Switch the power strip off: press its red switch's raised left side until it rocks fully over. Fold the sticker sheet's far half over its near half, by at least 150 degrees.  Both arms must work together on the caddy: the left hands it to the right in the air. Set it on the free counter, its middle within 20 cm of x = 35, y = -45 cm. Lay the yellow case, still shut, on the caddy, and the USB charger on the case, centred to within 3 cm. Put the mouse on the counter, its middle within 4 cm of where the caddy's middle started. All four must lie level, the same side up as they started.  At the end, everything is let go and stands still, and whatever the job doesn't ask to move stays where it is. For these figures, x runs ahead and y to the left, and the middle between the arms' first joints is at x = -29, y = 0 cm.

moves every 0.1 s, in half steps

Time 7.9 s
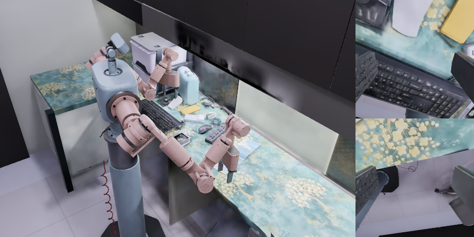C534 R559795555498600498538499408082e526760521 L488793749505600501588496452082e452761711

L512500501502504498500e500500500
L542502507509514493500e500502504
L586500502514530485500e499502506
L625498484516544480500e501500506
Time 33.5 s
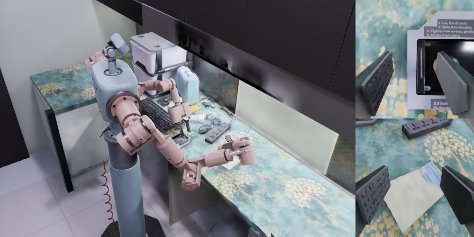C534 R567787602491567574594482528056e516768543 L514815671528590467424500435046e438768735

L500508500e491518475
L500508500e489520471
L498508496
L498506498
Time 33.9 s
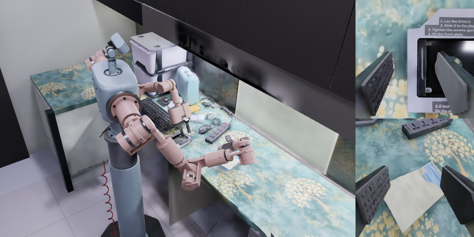C534 R567787602491567574594482528056e516768543 L514817671528590467424500435046e436771732

L500506500
L500506500
L500506500e494512481
L500506500e494512479
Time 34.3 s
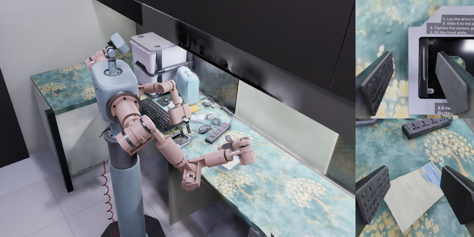C534 R567787602491567574594482528056e516768543 L514818671528590467424500435046e436772731

L498506496
L500504498
L500504500
L500504500
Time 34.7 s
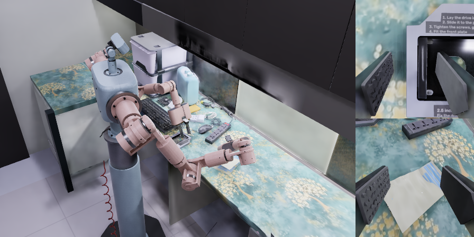C534 R567787602491567574594482528056e516768543 L514819671528590467424500435046e435773729

L500506500
L500506500e495508487
L500504500e496508485
hold
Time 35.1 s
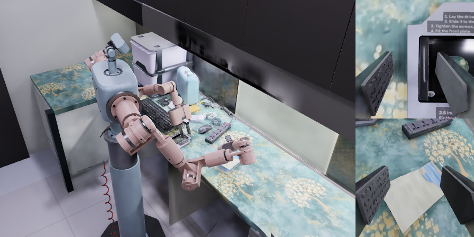C534 R567787602491567574594482528056e516768543 L514820671528590467424500435046e434774728

hold
hold
hold
L498500500502498500465
L500500500502498500465
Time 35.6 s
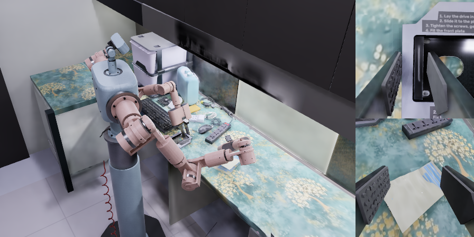C534 R567787602491567574594482528056e516768543 L514819671528590468425500434024e434774728

L500500500500500500485
L498500500500500500489
L500500500500500500489
L500502500500500500489
L500478500
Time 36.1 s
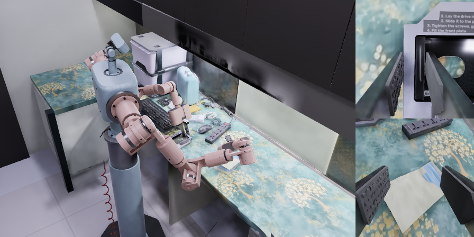C534 R567787602491567574594482528056e516768543 L514819671528591468425500434023e435774727

L502456500
L521430490500504500490
L539414478500508500490
L551402474500508498490
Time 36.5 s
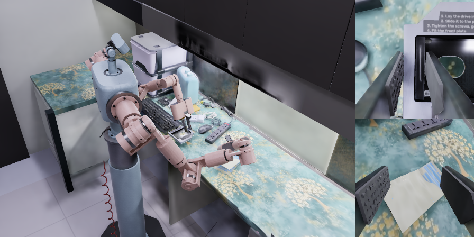C534 R567787602491567574594482528056e516768543 L518806669526591468422500437023e444767726

L553402472498510498490
L532442481498506498490
L513478493e517480506
Le503492510
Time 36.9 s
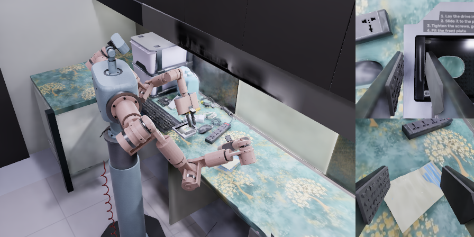C534 R567787602491567574594482528056e516768543 L524796665526590466420500441023e452759724

hold
R495500508500498500500e500500502
R481498528498494502500e499498510
R464496554495492506500e498494520
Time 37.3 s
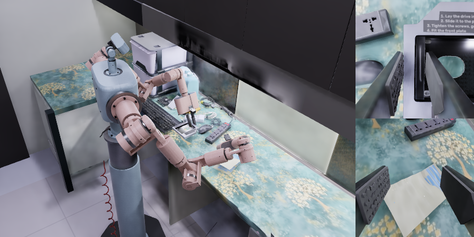C534 R564786606489568572594483530056e515768544 L524795665526590466420500440023e453759725

R445492580493488507500e497492530
R425490596489484507500e494488536
R408490604487482505500e493486542
R393492607486480502500e491484543
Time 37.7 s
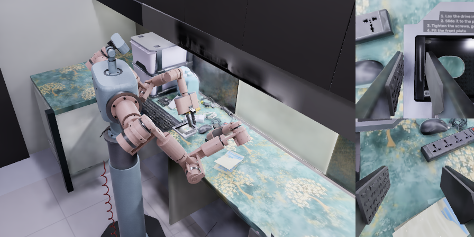C534 R548785626478573564591492541056e514766552 L524795665526590466420500440023e453759725

R382494603484480502500e491482545
R377498591482480500500e493480544
R374502579480480498500e491480541
R376506565481482494500e492480537
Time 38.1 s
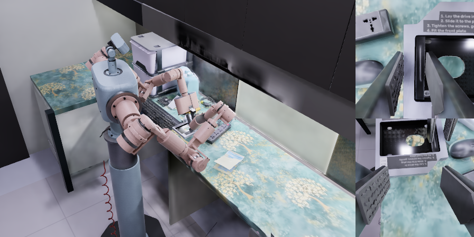C534 R522785643470581550585499552056e513762560 L524795665526590466420500440023e453759725

R386510548483484492500e492482533
R402514533485486492500e493484527
R421514521489490493500e496486522
R440510513491492493500e496490516
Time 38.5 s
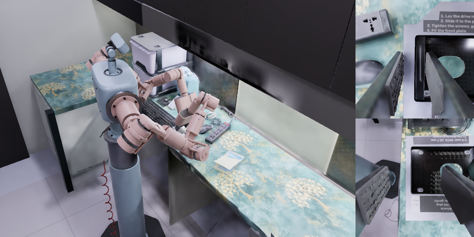C534 R503788650471587539581501559056e511759565 L524795665526590466420500440023e453759725

R465506506494496495500e499492510
R488502503e500498504
hold
hold
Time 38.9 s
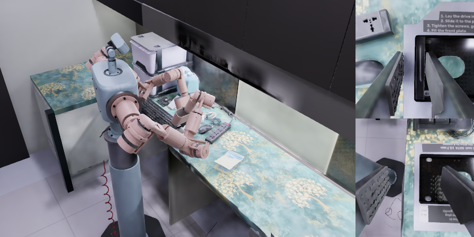C534 R500788650471588537580501560056e511759566 L524795665526590466420500440023e453759725

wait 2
R502516500e497508494
R506544497500502500500e492522481
R507552495e491526477
R505530494e495514487
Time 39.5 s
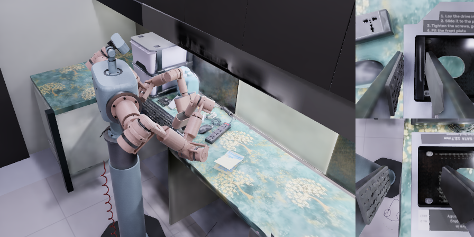C534 R501794650472588538580500559056e510761564 L524795665526590466420500440023e453759725

R500508498
hold
hold
hold
R500500500500500500460
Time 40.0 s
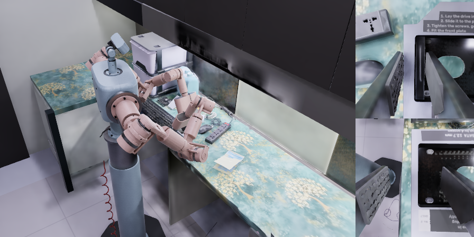C534 R501795650472588538580500559045e510762563 L524795665526590466420500440023e453759725

R500500500500500500460
R500500500500500500467
R500500500500500500479
R500500500500502500494
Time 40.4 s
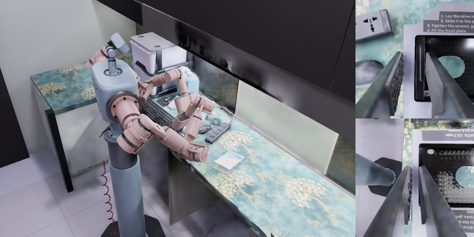C534 R501795650472588538580500559007e510762563 L524795665526590466420500440023e453759725

R500500500500500500494
R500500500500500500494
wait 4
L500500500500500500520
L500500500500500500520
L500500500500500500509
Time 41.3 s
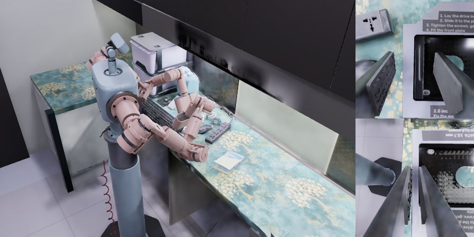C534 R501795650472588538581500559007e510762563 L524796665526590466420500440041e453759725

hold
hold
hold
L493482507500500500520
L488464517500500500520
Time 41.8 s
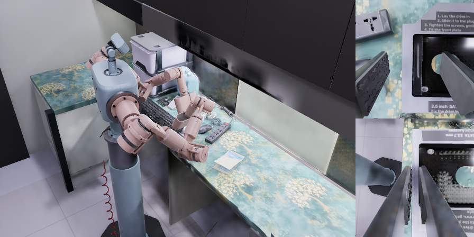C534 R501795650472588538581500559007e510762563 L523793666525590466420500440058e453758726

L488456521500500500527
L488456519500500500520
L493474511500500500507e507482523
L500492504e502488516
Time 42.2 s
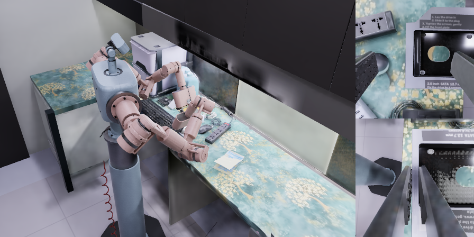C534 R501795650472588538581500559007e510762563 L521786669525590465420500440081e454755729

hold
hold
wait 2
R508500499e500500498
R528496499502506500494e502502496
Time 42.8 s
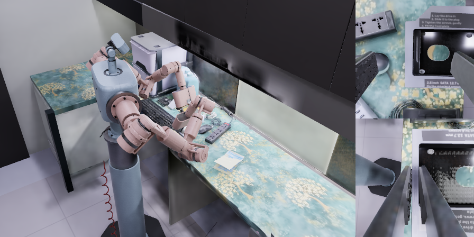C534 R502795650472588539581500558007e510762563 L521786669525590466420500440081e454755729

R557492496504514500494e503504492
R586490489506520499494e503506488
R609488478506526499494e504508486
R629492462506532499494e506508483
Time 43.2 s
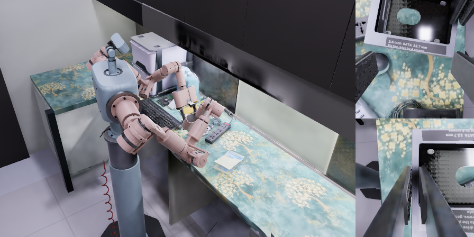C534 R522793647479586546589497545007e511763561 L521786669525590466420500440081e454755729

R645496446506536499494e508508479
R655502425504538498494e509508477
R656506401502542500494e511508475
R650512380500544502494e511508473
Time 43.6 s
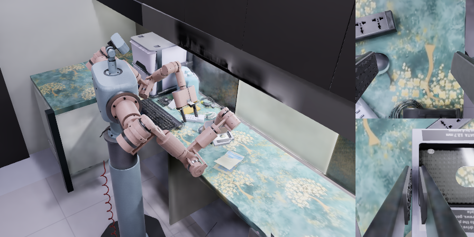C534 R553793630494585552598496518007e512765556 L521786669525590466420500440081e454755729

R640520363498544502494e512508469
R623524351498544502494e512510467
R606528345498542504494e510510467
R583530348495538506494e510506469
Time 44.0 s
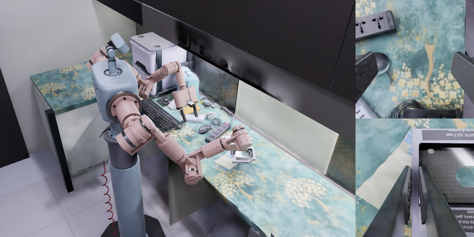C534 R578798600508586550599497488007e515767550 L521786669525590466420500440081e454755729

R565528352495534506494e509506471
R545526370496530504494e507506473
R530522393498524504494e505506476
R519516422498518504494e504504482
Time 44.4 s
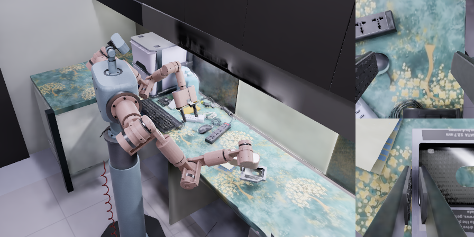C534 R587804575515588545595500469007e516768545 L521786669525590466420500440081e454755729

R509510453498512502494e503502490
R504504482e500500496
R500500496
hold
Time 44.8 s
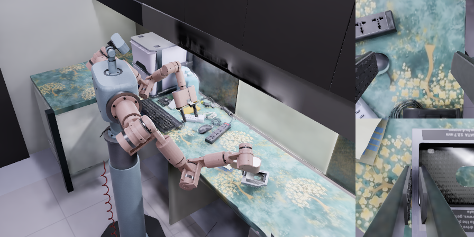C534 R588804571516588544594500465007e516768544 L521786669525590466420500440081e454755729

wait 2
R500512500
R500524500
R500530500
R500530500
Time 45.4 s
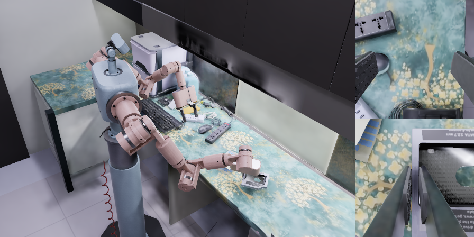C534 R588809570517589543594499465007e514770543 L521786669525590466420500440081e454755729

R498530500502498502494
R498524502
R500524500
R500526500
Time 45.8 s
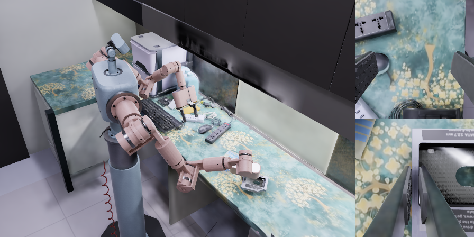C534 R588814570516588544594501466007e513771543 L521786669525590466420500440081e454755729

R498518500
R498516500
R500520500
R500518502
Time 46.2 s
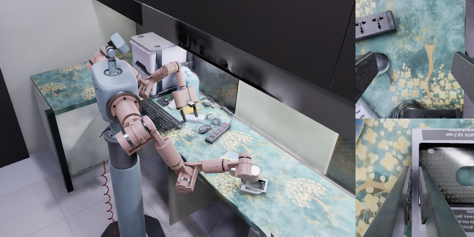C534 R588818570516588544594501466007e512772542 L521786669525590466420500440081e454755729

R500512502
R498506502500500500519
R498502500500500500519
R500500500500500500509
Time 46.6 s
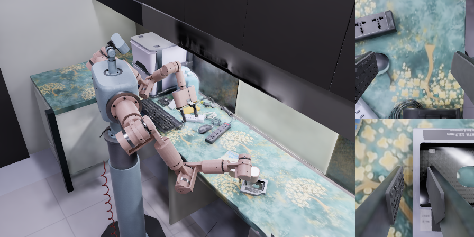C534 R588819570515588544594501466025e511772542 L521786669525590466420500440081e454755729

hold
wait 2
R500482500
R500464500
R502436500500500498540
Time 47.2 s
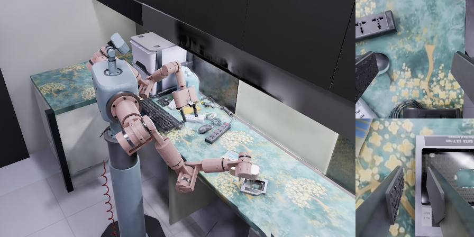C534 R587814571515588545594501466037e512771543 L521786669525590466420500440081e454755729

R502418500500500498540
R502448500500500500533
R504486500500500500517
R502500500500500500506
